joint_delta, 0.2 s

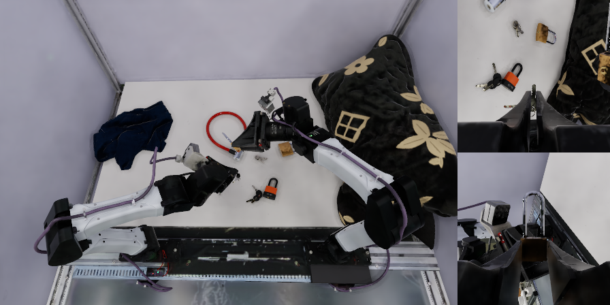R joints 29 84 62 -3 -48 55, 265 12 271, 17 94 -29, 22 -32 -92, 30. L joints -64 65 47 -23 -34 -91, 208 31 201, 77 -32 -55, 30 -57 76, 5. Camera -163 2 965, 50 5 -87, 2 -100 -4

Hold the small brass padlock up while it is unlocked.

R503525505531521510470 L551511437517671631495
